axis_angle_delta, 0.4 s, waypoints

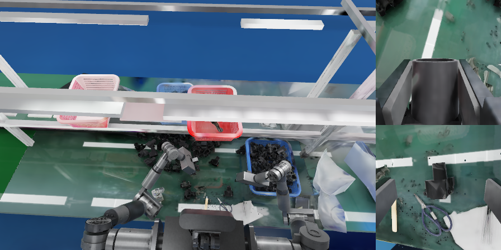R 386 -240 174, 22 30 -93, -6 -94 -32, 61. L 482 21 124, -2 -58 -81, -95 -25 21, 27. Camera -88 47 1424, 57 3 -82, 6 -100 0

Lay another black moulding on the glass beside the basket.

right position: 0.0 0.0 0.0; rotation: -0.40 0.12 -0.91 0.4; gripper: 6.0
left position: 2.3 -8.1 -1.3; rotation: 0.20 0.04 0.98 30.3; gripper: 1.3
